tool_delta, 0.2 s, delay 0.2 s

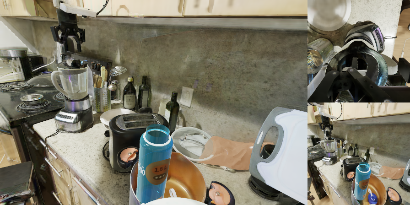R -374 84 732, 4 100 1, -55 3 -84, 66. Camera 658, 4 39 92, 100 -9 0

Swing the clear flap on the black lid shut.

R417472512497502500488
